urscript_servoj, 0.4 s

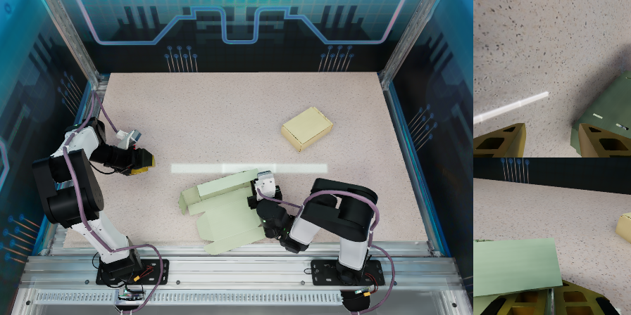R joints 64 107 19 72 51 9, 266 -55 74, 96 21 -19, 23 -97 6, 1. L joints 18 100 65 -60 42 18, 301 286 84, 13 -66 -74, 0 -75 67, 39. Camera -167 7 946, 50 0 -86, 0 -100 0
servoj([1.1096, 1.8674, 0.3371, 1.2548, 0.8815, 0.1509]) # right
rq_move(252) # right
servoj([0.3191, 1.7534, 1.1331, -1.0506, 0.7386, 0.3105]) # left
rq_move(149) # left

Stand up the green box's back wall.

servoj([0.9875, 1.6029, 0.6137, 0.2357, 0.6178, 0.3876]) # right
rq_move(255) # right
rq_move(146) # left
